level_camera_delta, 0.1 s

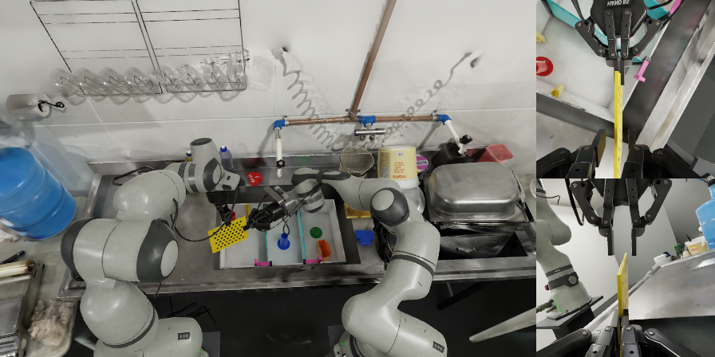R -91 1170 564, -85 -4 -53, -51 36 79, 5. L -159 1091 553, 16 93 -32, 51 -36 -78, 30. Camera 1250, 0 83 56, 100 0 0

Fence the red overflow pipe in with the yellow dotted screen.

R500500500500500500495 L502507498500500499501
